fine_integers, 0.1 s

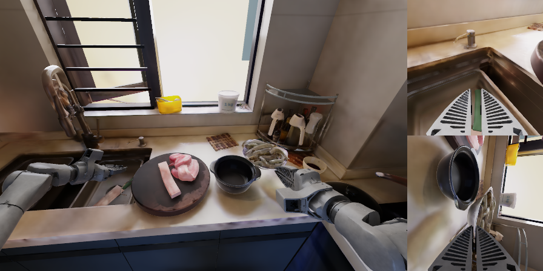R 474 -255 155, 91 7 -40, 39 14 91, 5. L 661 431 -21, 73 -32 -60, -40 -92 0, 19. Base. Camera 46 23 580, 84 -1 -54, 0 -100 1
47413,-25474,15489,13570,16394,9692,478,66075,43055,-2148,25986,-5459,12970,1940,0,0,0

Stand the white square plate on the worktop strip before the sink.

47095,-24236,15501,13403,16632,9842,0,66076,43056,-2148,25989,-5459,12972,2004,-15,-21,1
